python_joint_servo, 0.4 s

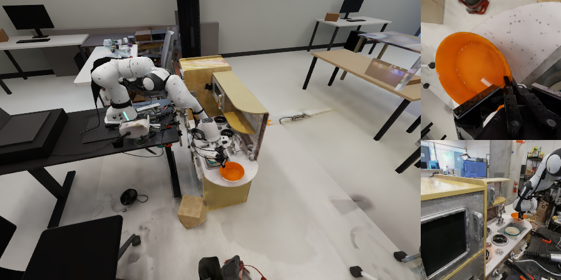R joints -28 77 -12 -73 14 170 -79, 605 -486 46, 22 -31 -93, -56 74 -38, 5. Camera 339 -1246 999, 17 72 -67, 97 -23 0
arm.servo_j([-0.488, 1.341, -0.203, -1.265, 0.248, 2.966, -1.372])
arm.gripper.move(0.005)

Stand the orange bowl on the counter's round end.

arm.servo_j([-0.509, 1.366, -0.191, -1.244, 0.256, 2.972, -1.392])
arm.gripper.move(0.000)
